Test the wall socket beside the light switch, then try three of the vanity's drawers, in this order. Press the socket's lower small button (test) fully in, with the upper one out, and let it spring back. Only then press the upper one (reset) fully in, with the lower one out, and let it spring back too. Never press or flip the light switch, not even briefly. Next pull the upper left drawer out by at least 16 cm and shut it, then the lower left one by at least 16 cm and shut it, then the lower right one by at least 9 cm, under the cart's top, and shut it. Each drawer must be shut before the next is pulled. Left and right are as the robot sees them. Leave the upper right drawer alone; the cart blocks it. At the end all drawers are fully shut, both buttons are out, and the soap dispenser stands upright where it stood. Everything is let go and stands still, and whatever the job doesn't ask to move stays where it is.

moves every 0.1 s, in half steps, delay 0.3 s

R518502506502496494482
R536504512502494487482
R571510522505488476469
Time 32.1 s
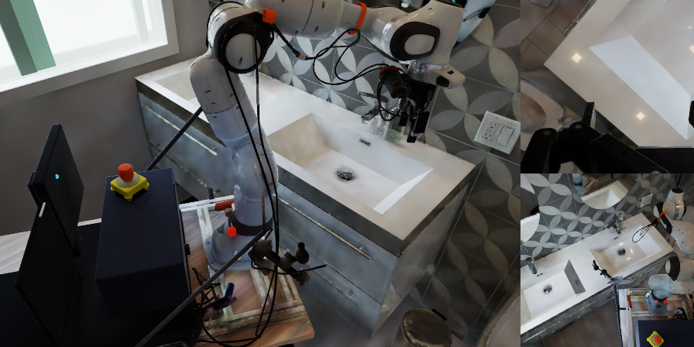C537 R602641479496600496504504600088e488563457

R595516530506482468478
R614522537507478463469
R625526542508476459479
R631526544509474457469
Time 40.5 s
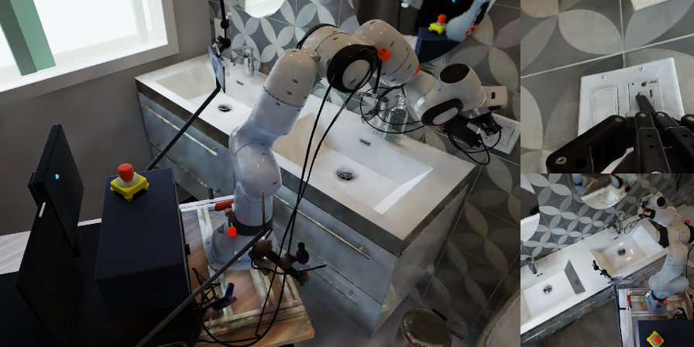C537 R688662517566570526463501593000e544580472

R515498521
R515498521
R515498521
R515498521
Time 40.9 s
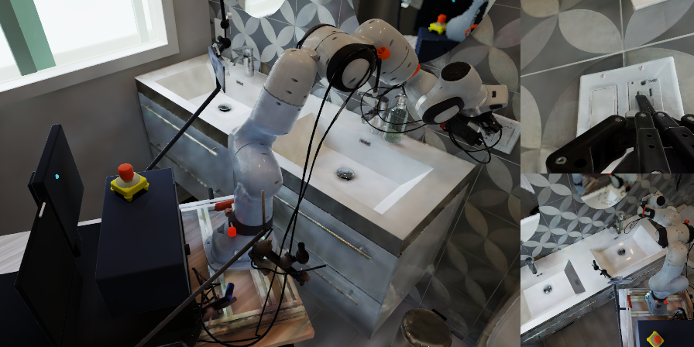C537 R688662517566571525463501593000e544580472

R515498521
R515498521
R515498521
R506500509
R494500498
R480500483
R464500468
R437482457501500498500
R413462449500500497500
R373430454496502492500
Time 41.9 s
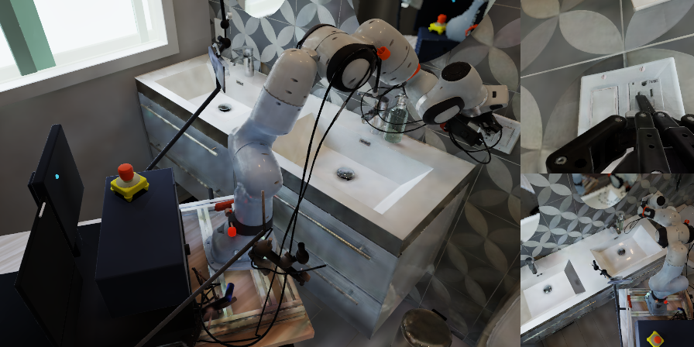C537 R688662516566571525464500593000e543579471

R342408461495502489500
R311402481494498488500
R292406494495496489500
R282424514497490490500
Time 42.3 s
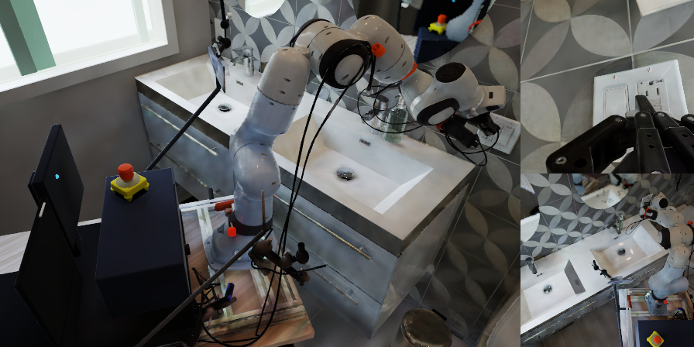C537 R680656511569568524466502594000e535574468

R281438525500484493500
R284460548501474496500
R290474567502466497500
R301492580504456498500
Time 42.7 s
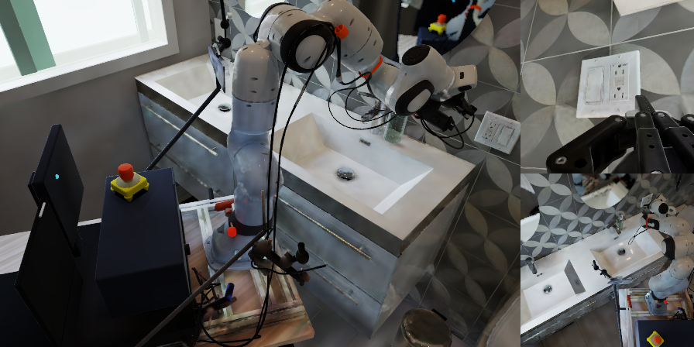C537 R656642514572564525462506592000e513565463

R311504585504450501500
R321514592505444504500
R329518598505440506500
R333522603504436508500
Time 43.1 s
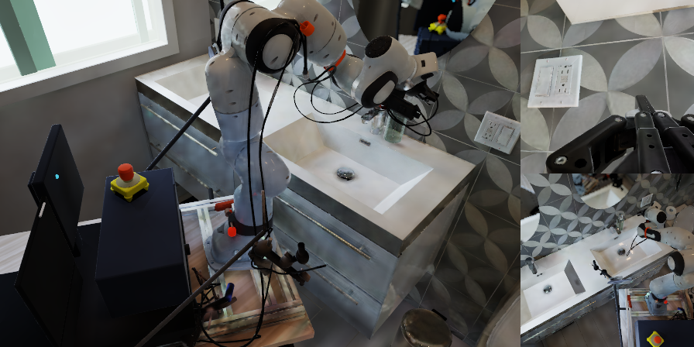C537 R629638529566563540446504584000e498563453

R336524606505434511500
R338524607501432513500
R338520607499432514500
R339516608498430516500
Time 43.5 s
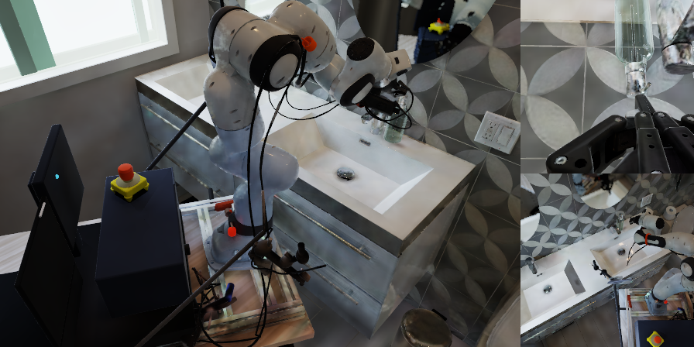C537 R608641546550564558424501565000e499564440

R342510607497430518500
R346500608493432517514
R349492608491432516507
R348482607485434517508e553502536
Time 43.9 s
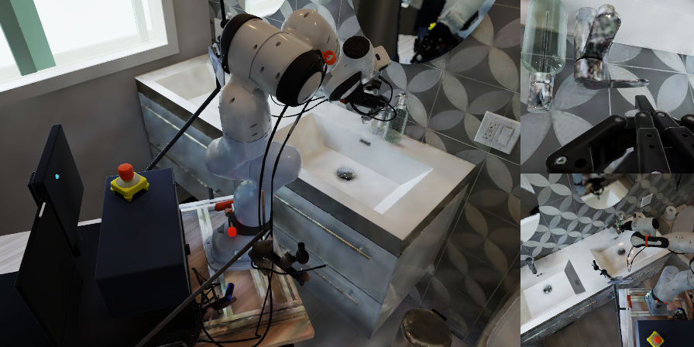C537 R585645564524568569408495538000e508567434

R349476605483436517500
R350468601475440514508
R352462597471442513500
R351456592463444510507
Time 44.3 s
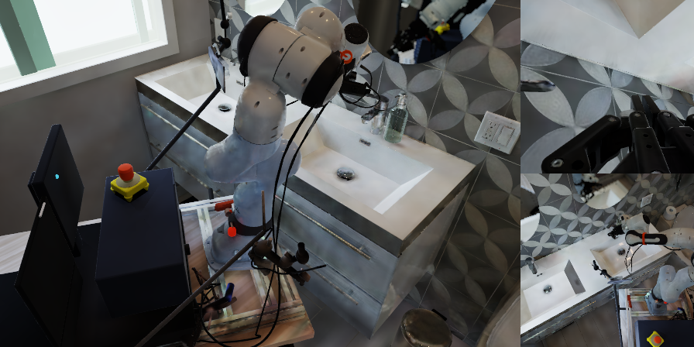C537 R565645578499574568401488512010e515568435

R352452587460448508500
R348450582456450503508
R346450578453454500500
R339452571449458495507
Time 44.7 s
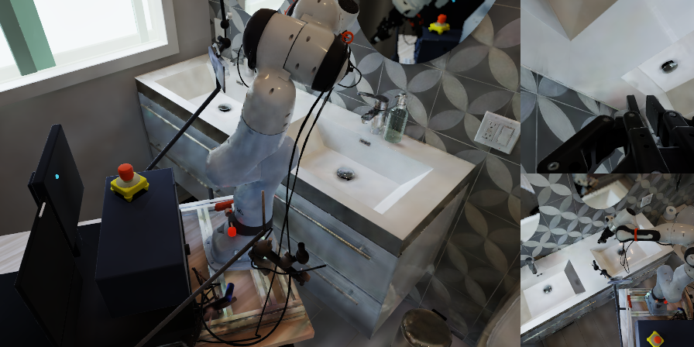C537 R538639592474583549404478485021e516566450

R334456567447462491500
R329466558449466485508
R324476554451468479500
R319498544454472471508
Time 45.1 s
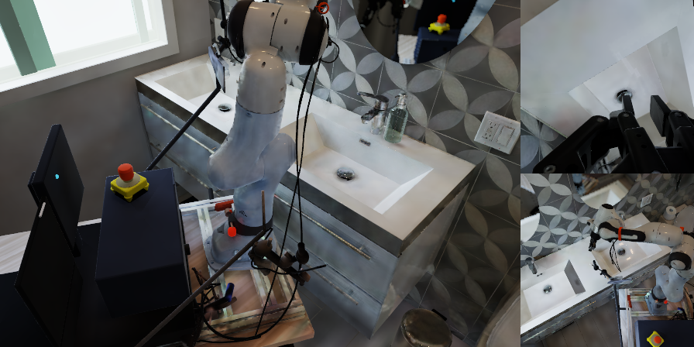C537 R514631600466592521409473470029e506565470

R319512534459474468505e401570638
R322536523466478462506e411566608
R333550512472482457500
R347568502481486454500
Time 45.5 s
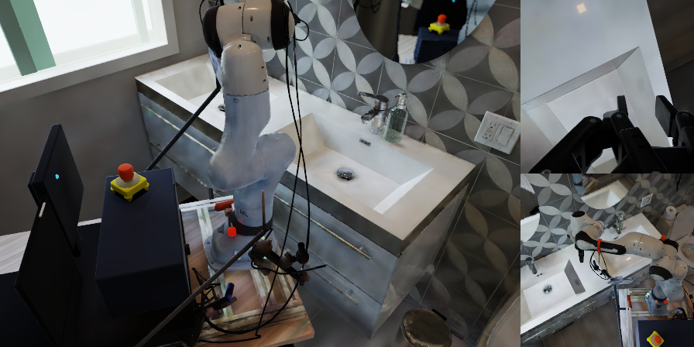C537 R487629605477597494410476463038e490570490

R355580495490486453500
R361594487497488450500
R363604484503488452500
R369616486510488453500
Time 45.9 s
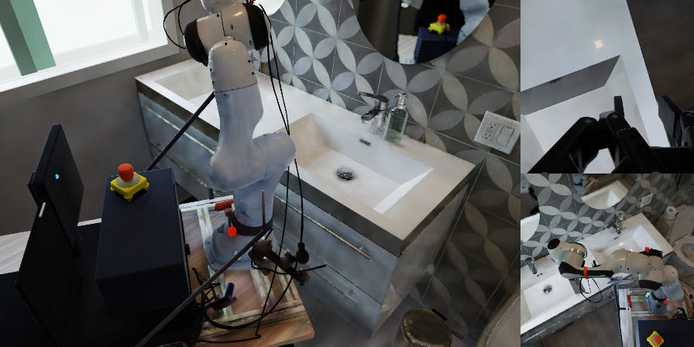C537 R465638606498599483410491458040e478577500

R375626488514486453500
R385636488517486456500
R392646485519486457500e419554495
R401654487524484458500e423556493
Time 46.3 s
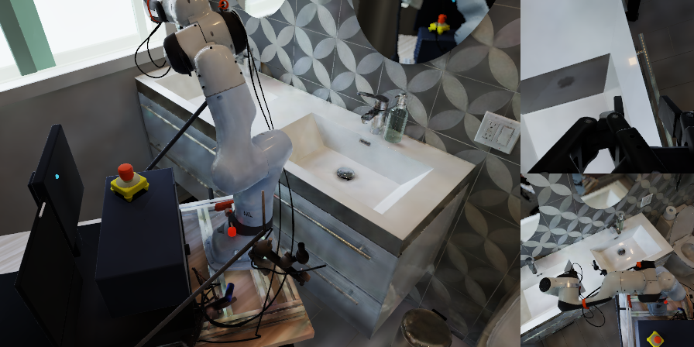C537 R443653604526596486413516453040e464584501

R408658487527482460500
R418664490529478464500
R426668493532476466500
R444664499533474472500
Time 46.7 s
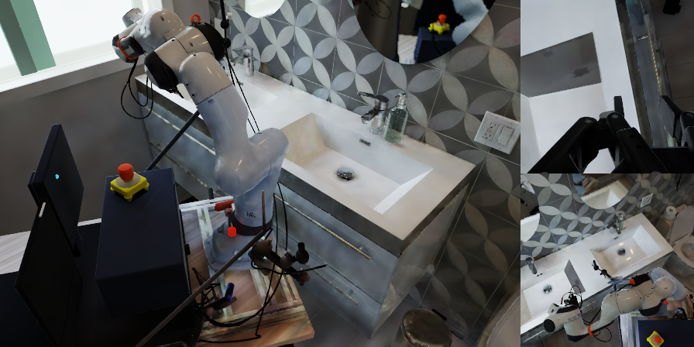C537 R426673602550587500425543450040e450593500

R459658505534472478500
R482632511529472484500
R501610516525472489500
R514580515519478494500
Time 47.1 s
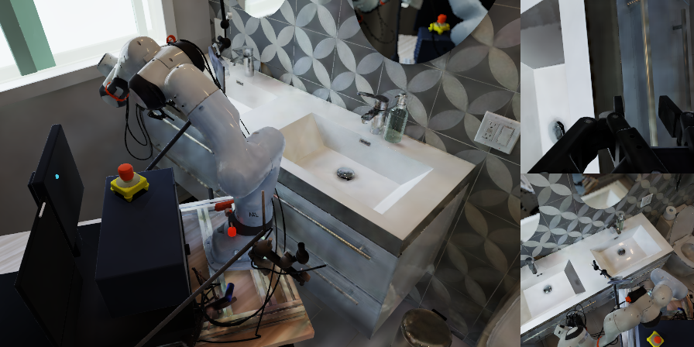C537 R413697602563574523441565452040e437604497

R520560510514482501500
R520538503506488502500e505488496
R519522494500494503500e510482500
R514512488
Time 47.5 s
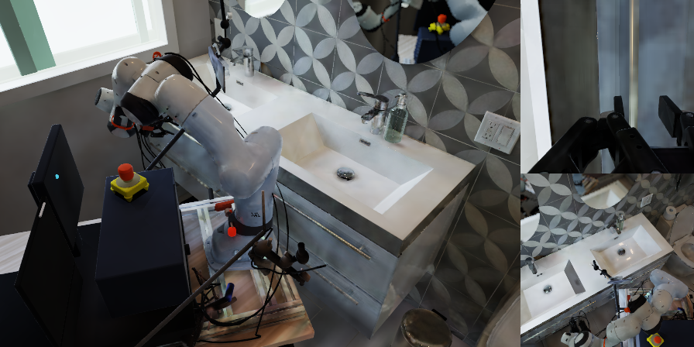C537 R410713606564564543453576456040e431612494

R512510484495500504500
R510510483494500505500
R510510483494500505500
R510508483494502505500
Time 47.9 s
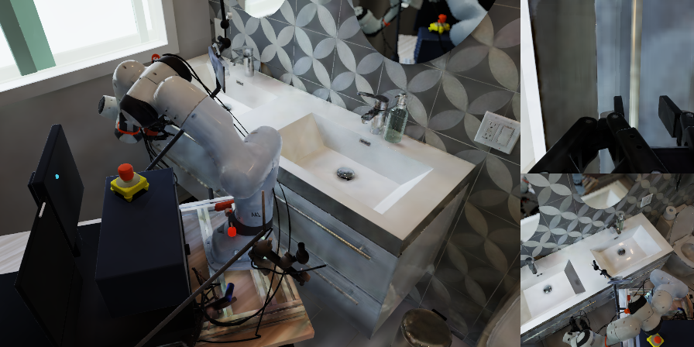C537 R411716608562561548455579458040e430612493

R509504484495502504500
R504500488
R502500494
hold
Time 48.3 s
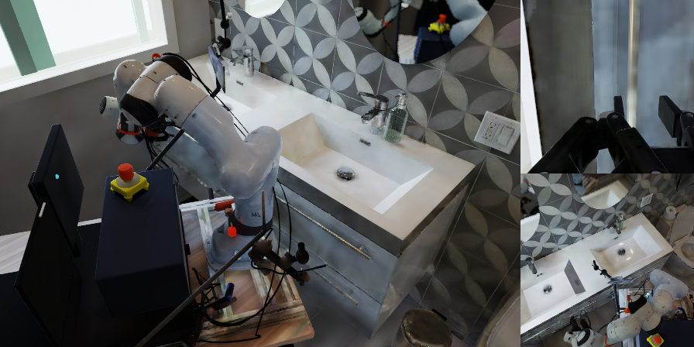C537 R412717606562563547455578456040e431611493

hold
R499502504
R499502504
R498502503
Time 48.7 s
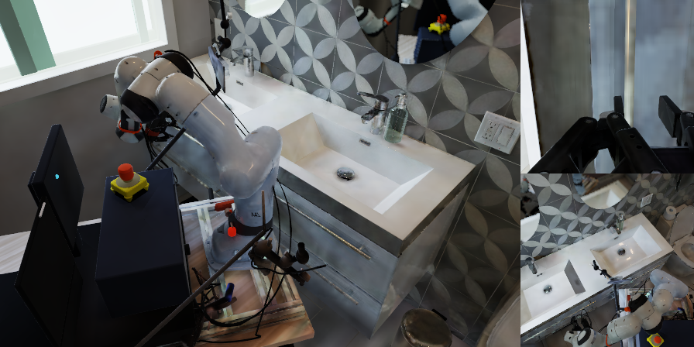C537 R413717605561564546453576456040e432610493

R498502503
R498502503
R498502503
R498502503
R498502503
R498502503
R498502503
R498502503
R498502503
R498500503
R498500503
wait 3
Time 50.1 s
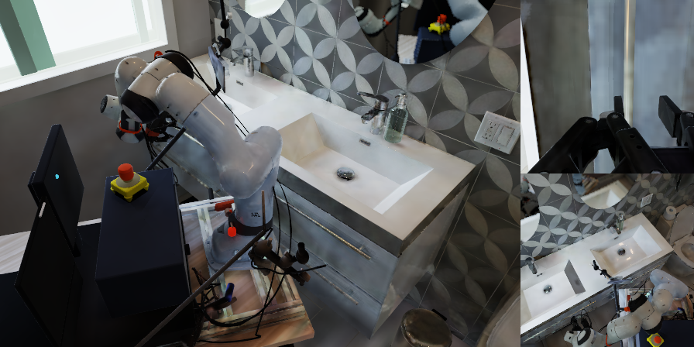C537 R412717605561564546454577455040e432610493

hold
R504498501
R514508508500500500490
R524520518498500499490
R534530525500500500493
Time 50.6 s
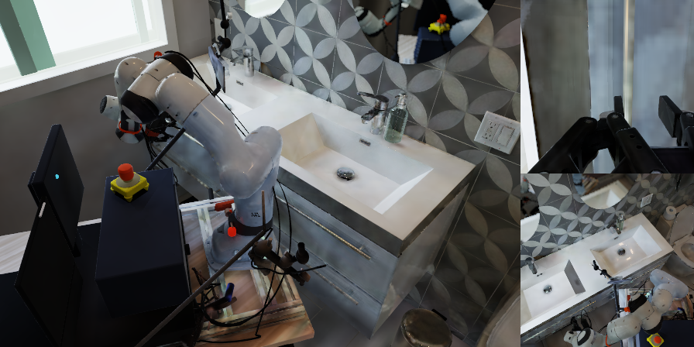C537 R412717605561564547454577456040e431610493

R538538530
R533536529
R528534526
R522526521
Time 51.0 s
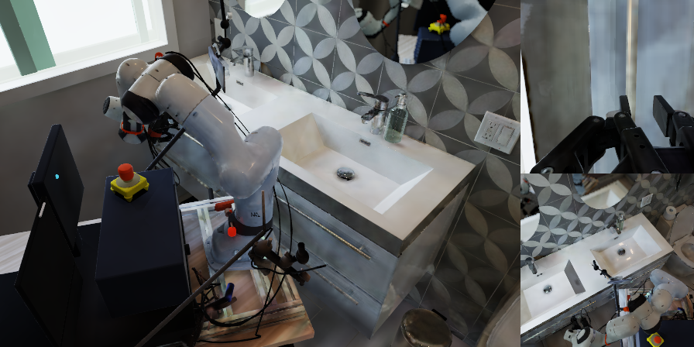C537 R416720608562564546454577456030e432612495

R516522519
R513516517
R511514515
R509512514
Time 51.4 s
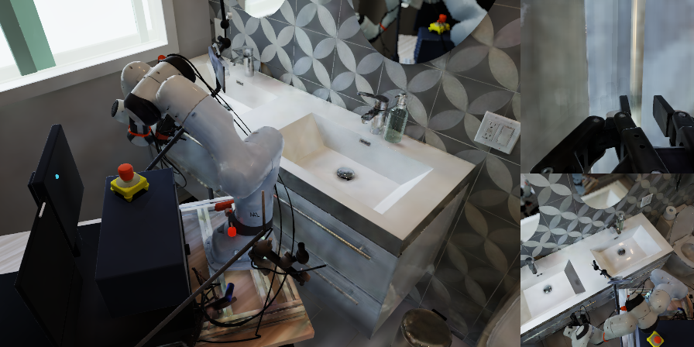C537 R420724610562564546454577456030e432614497

R508510513
R505508511
R501504508
R498502506
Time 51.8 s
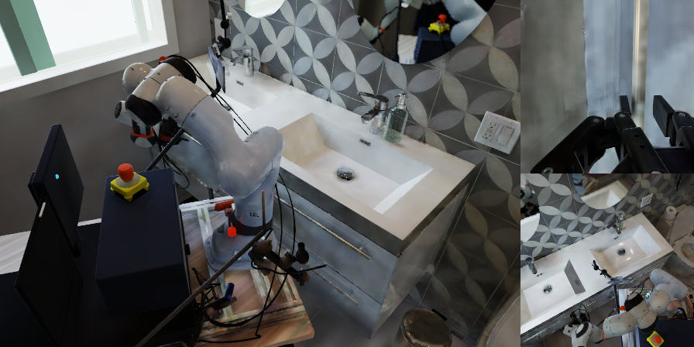C537 R422727612562564546454577456030e432615499

R498502506
R498502506500498500470
R498502506500498500470
R498502506500498500474
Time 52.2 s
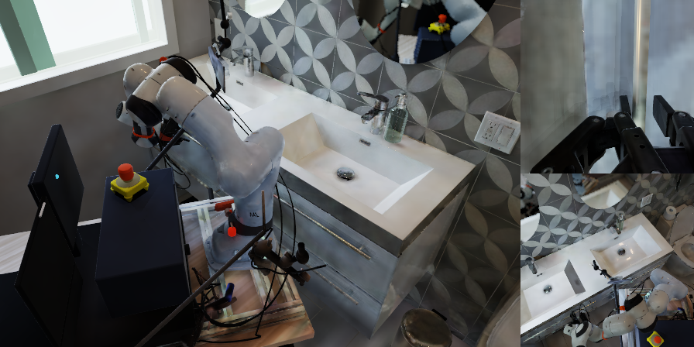C537 R423727612562564546454577456030e432616499

R498502503499498502483
R497504500499498502487
R497504500499498502487
R497504500499498502487
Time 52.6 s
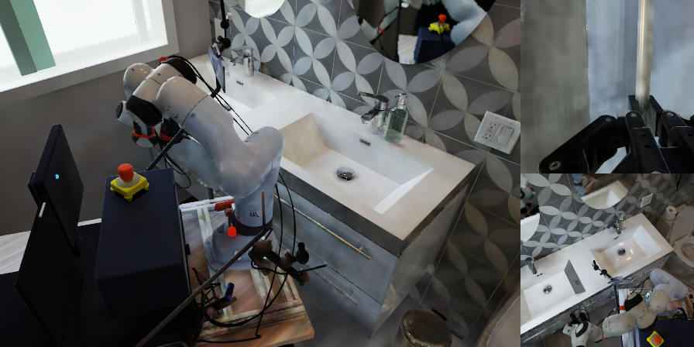C537 R423727613562563546454577456013e432616499

R497504500
R497504500
R497504500
R497504500
R497504500
R497504500
R497504500
R497504500
R497504500
R497504500
R497504500
R497504500
R484504488
R472504477
R447504454
R425504430
R398504406
R378504386
R368504376
R366504375496500505490
R374504381495502506490e483498465
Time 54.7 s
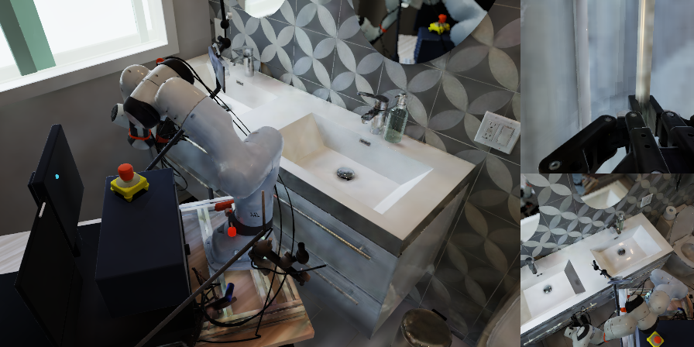C537 R416727607563562547456578456013e430616495

R383506389495502506490e488502476
R400506407495502506490
R415506420495502506490
R441506445496500505490
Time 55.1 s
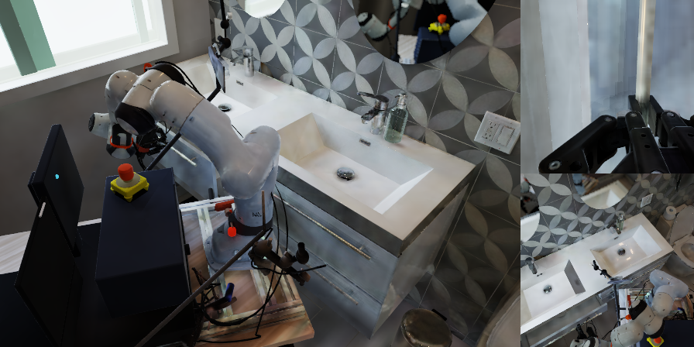C537 R400727591563561548456579457013e426616489

R462506464
R477506478
R485506487
R487506488
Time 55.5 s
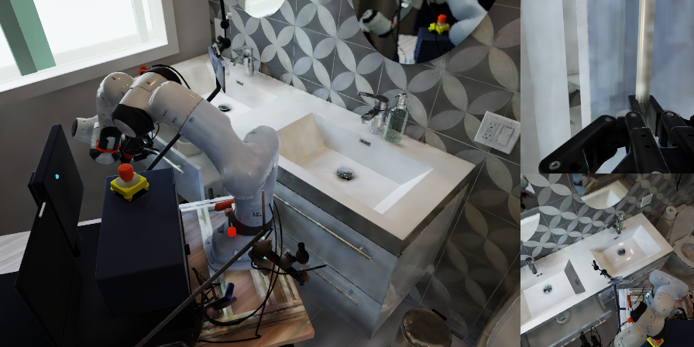C537 R391727583562562548455578456013e425617487

R487506488
R487506488
R487506488
R500506500
R515506516
R540506540
R564506562
R568506567e528482543
R578506577e532480548
R579506578495498504490
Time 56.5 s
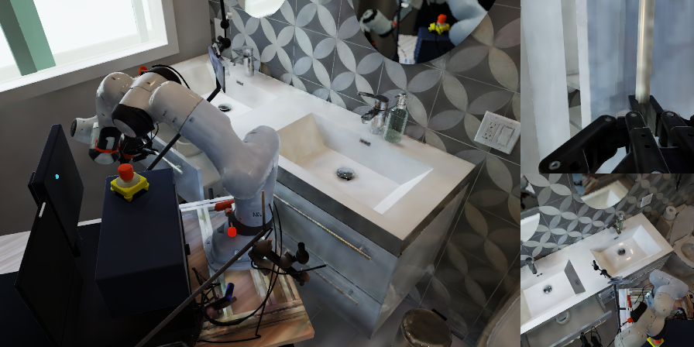C537 R392727584562562547455578457013e426617487

R569506568496496505490
R566506566495496506490
R563506563495494506490
R549506551495494506490
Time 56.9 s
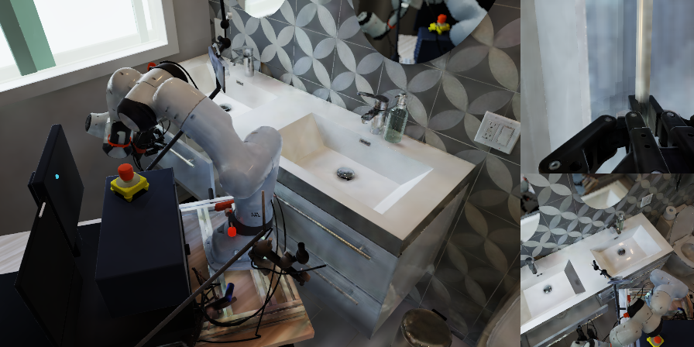C537 R405727596564561546455579458013e429616493

R547506547495494506490
R541506542494494505490
R536506539494494505490
R532506534494494505490
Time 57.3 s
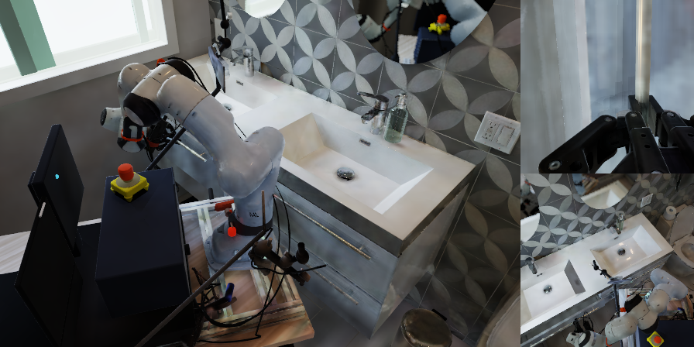C537 R413727604564561546455579458013e432615498

R528506530494494505490
R523504527496494505490
R521504523496494505490
R516504519495494504490
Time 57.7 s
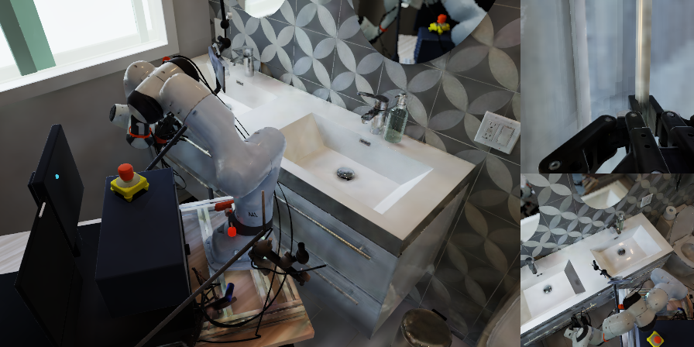C537 R420727610564562546454578458013e434615501

R516504519495494504490
R516504519495494504490
R521504523495494504490e513494512
R522504524495494504490
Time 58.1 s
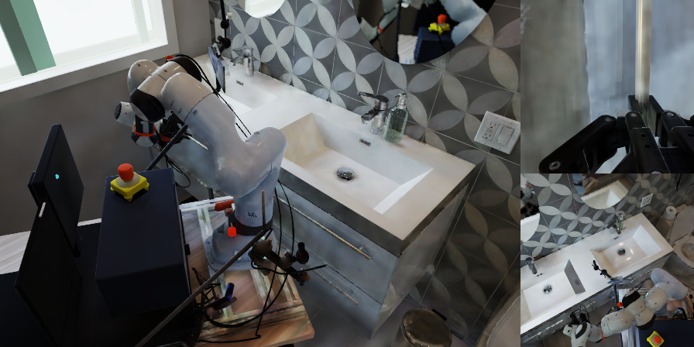C537 R423727613563562546454578458013e435615502

R522504524495494504490
R521504523495494504490
R521504523495494504490
R519504521495494504490
R500500500500500500490
hold
R501498498
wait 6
R503498500
R501498498500500500517
R501498498500500500517
R497492498500500500516
R495484494500500500508
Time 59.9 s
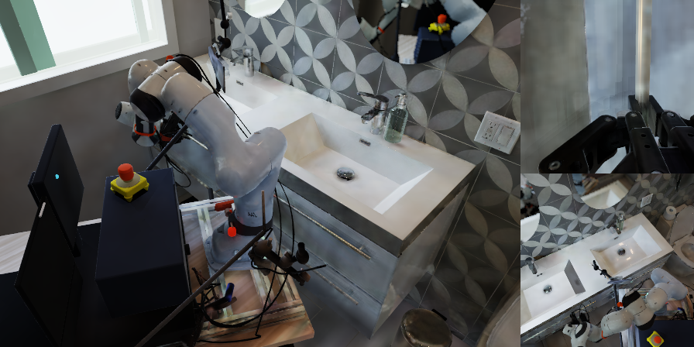C537 R423727613563562546454578458013e435615502

R487470488
R478458479
R464456454496502499500
R455458430494504498500
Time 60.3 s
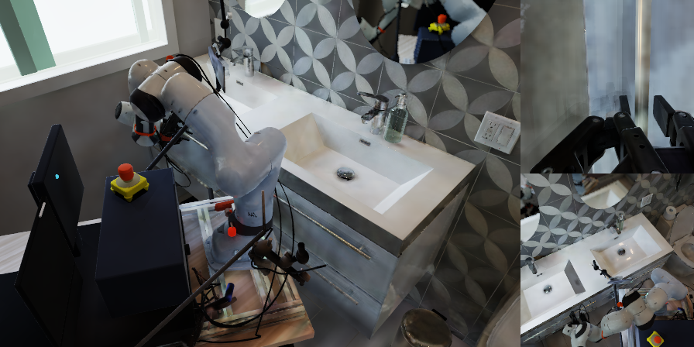C537 R422727613563562546454578458030e435615502

R454488397484508498500
R458520370476512502500
R475558368470516503500
R492582375466516502500
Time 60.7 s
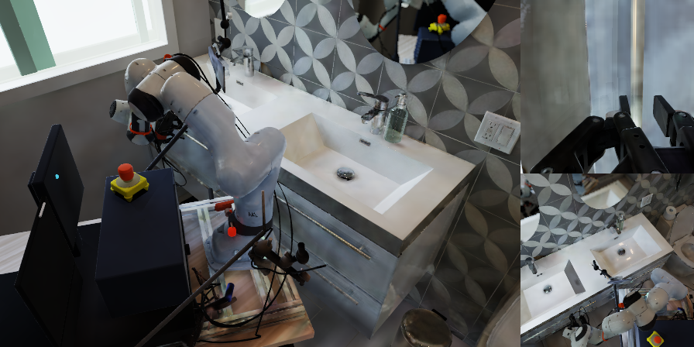C537 R415723609562563547453578458030e434614500

R510604401467516501500
R521622424467516501500
R535634452468514499500
R539640474470514500500
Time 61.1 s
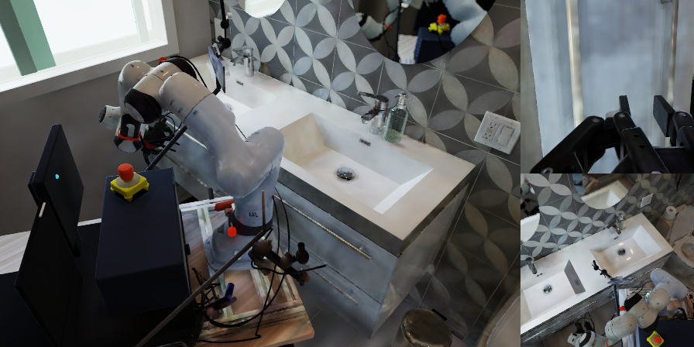C537 R410732595562569538449572453030e432615498

R542638496474510501500
R546636509479508502500
R548622515483506503500
R550608519486504502500
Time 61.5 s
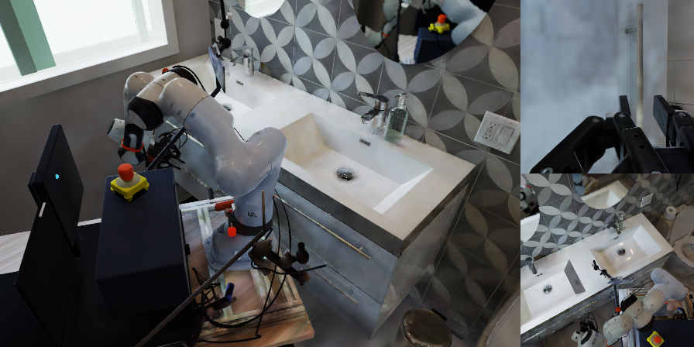C537 R416751588564573525445566448030e432624503

R545588516488502503500
R541572515490502503500
R529554508490500503500
R522540504492500501500
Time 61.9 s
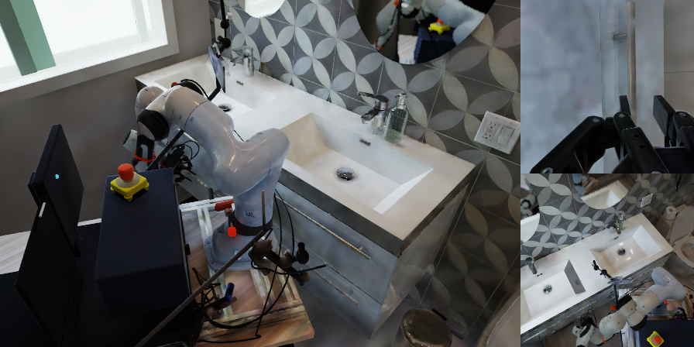C537 R426769592565574519443563447030e434637510

R508522499492500501500
R501510496492500501500
R494502495492500501500
R493500492493500502500
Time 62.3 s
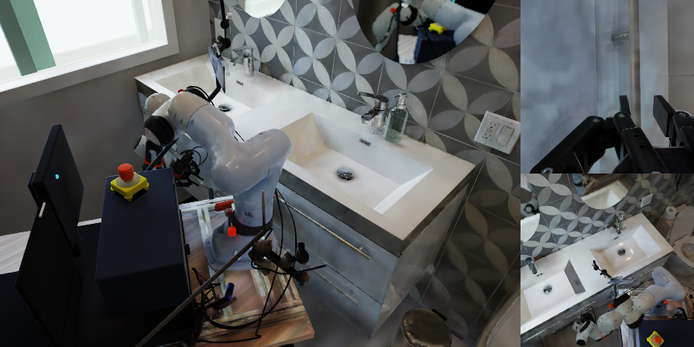C537 R433779594564575518443562447030e437644513

R494500491493500500500
R495500489493500500500
R497500490494500501500
R499498492
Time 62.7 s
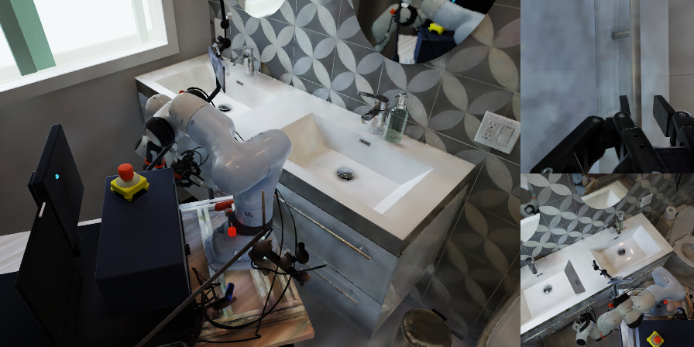C537 R432779595564575518442562446030e437645513

R500498493
R501496496
R501496496
R501496496
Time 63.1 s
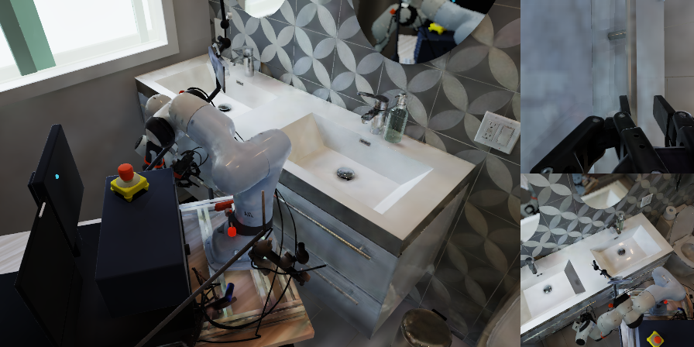C537 R432779594563576516442560445030e437645513

R501496496
R501496496
R502496497
R501496498
R501496498
R500496500
hold
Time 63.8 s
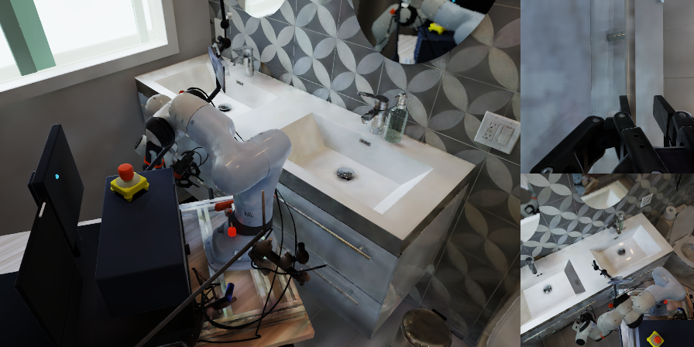C537 R432779594564576516442560445030e437645513

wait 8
R512512501
R520524503
R528534506
R536542509
R533544512
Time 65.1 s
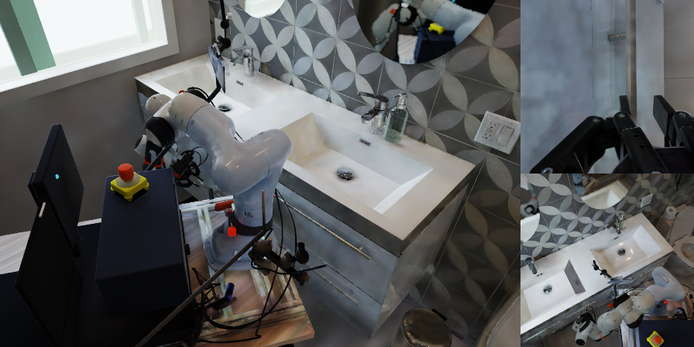C537 R432779594564576516442560445030e437645513

R530544517
R521542518
R516538522503496502500
R512536524505496504500
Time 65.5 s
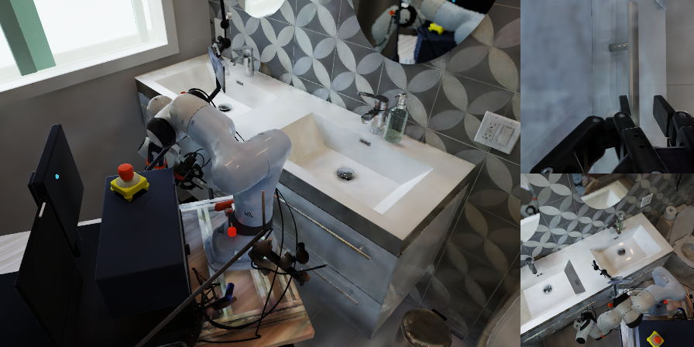C537 R437782592565575513442560445030e438646514

R509534524505496504500
R506530526505496504500
R502526524505496504500
R499524524505494504500
